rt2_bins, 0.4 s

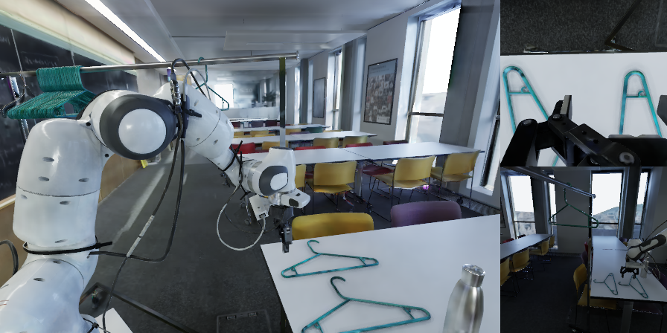R 590 -100 192, 1 1 -100, 64 77 1, 87. Camera -33 -526 670, 72 65 -25, 66 -75 -4

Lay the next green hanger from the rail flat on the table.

0 128 128 128 128 128 128 0
